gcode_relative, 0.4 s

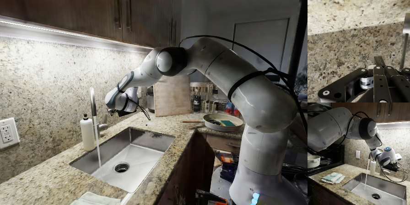R 831 -276 131, 68 -20 -70, 28 96 -1, 0. Camera 122 516 474, 42 -88 -25, -90 -43 -1

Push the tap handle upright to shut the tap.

G91 G1 X0.7 Y20.3 Z0.2 A0.0 B0.0 C0.0 S0.4
